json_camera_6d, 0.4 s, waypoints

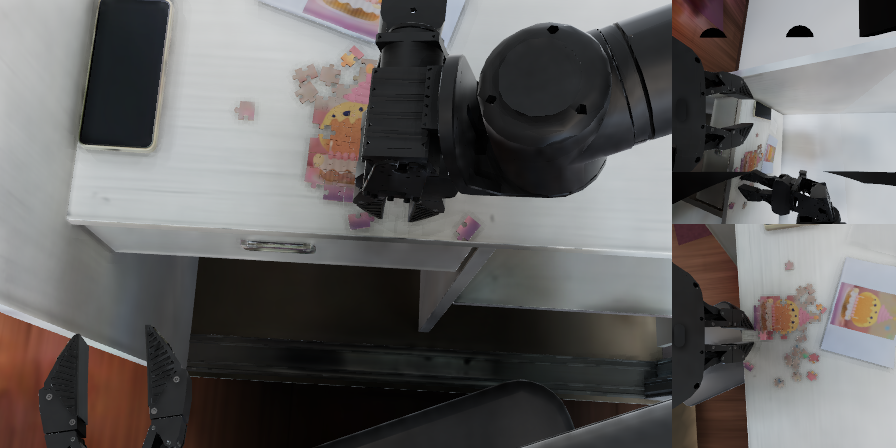R 58 -19 793, 0 25 97, 99 11 -3, 24. L -171 96 651, -14 -86 49, 99 -13 6, 50. Camera 797, 0 -25 -97
{"right": {"position": [0.058, -0.019, 0.793], "rotation": [0.111, -0.962, 0.248, 0.994, 0.107, -0.030], "gripper": 0.024}, "left": {"position": [-0.171, 0.096, 0.651], "rotation": [-0.014, -0.495, -0.869, 0.990, -0.128, 0.057], "gripper": 0.050}}

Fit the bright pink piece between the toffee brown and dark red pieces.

{"right": {"position": [0.060, -0.033, 0.803], "rotation": [0.100, -0.963, 0.249, 0.995, 0.096, -0.027], "gripper": 0.025}, "left": {"position": [-0.171, 0.096, 0.651], "rotation": [-0.013, -0.495, -0.869, 0.990, -0.127, 0.057], "gripper": 0.050}}
